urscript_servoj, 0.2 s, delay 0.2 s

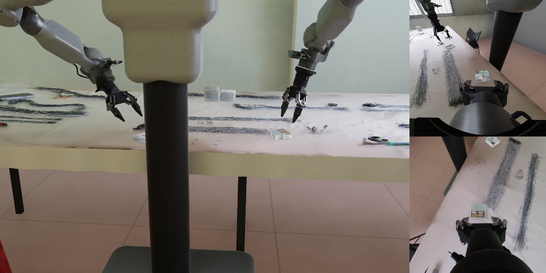R joints 1 7 -66 94 5 15 -61, 313 -390 63, -12 28 -95, 93 38 0, 89. L joints 14 -27 55 -91 -20 -24 65, 250 174 69, -40 -66 -64, -85 52 0, 89. Camera -1217 -235 465, 95 9 -30, 10 -100 0
servoj([0.0254, 0.1172, -1.1497, 1.6401, 0.0931, 0.2586, -1.0685]) # right
rq_move(0) # right
servoj([0.2422, -0.4693, 0.9590, -1.5811, -0.3461, -0.4112, 1.1258]) # left
rq_move(0) # left

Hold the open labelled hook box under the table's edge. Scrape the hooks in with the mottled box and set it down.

servoj([-0.0213, -0.4695, 1.3073, -1.5814, -0.4166, -0.4539, 1.0045]) # left
